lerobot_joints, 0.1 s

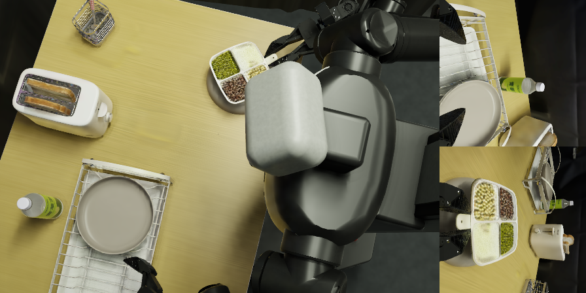R joints 58 -22 -23 -91 -24 -38 55, 143 -339 77, 71 59 -38, 64 -77 -1, 22. L joints 19 9 29 -153 -14 74 -55, 377 340 232, 78 -21 -58, -25 -97 1, 92. Camera 157 181 1353, 5 -18 -98, -97 -25 0
{"right_j1.pos": 58.3, "right_j2.pos": -22.4, "right_j3.pos": -22.9, "right_j4.pos": -90.8, "right_j5.pos": -24.2, "right_j6.pos": -38.2, "right_j7.pos": 55.2, "right_grip.pos": 24, "left_j1.pos": 19.4, "left_j2.pos": 9.4, "left_j3.pos": 29.0, "left_j4.pos": -153.4, "left_j5.pos": -13.7, "left_j6.pos": 73.8, "left_j7.pos": -55.0, "left_grip.pos": 100}

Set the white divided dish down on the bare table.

{"right_j1.pos": 58.3, "right_j2.pos": -22.4, "right_j3.pos": -23.0, "right_j4.pos": -91.1, "right_j5.pos": -24.4, "right_j6.pos": -38.4, "right_j7.pos": 55.2, "right_grip.pos": 0, "left_j1.pos": 19.4, "left_j2.pos": 9.4, "left_j3.pos": 29.0, "left_j4.pos": -153.4, "left_j5.pos": -13.7, "left_j6.pos": 73.8, "left_j7.pos": -55.0, "left_grip.pos": 100}
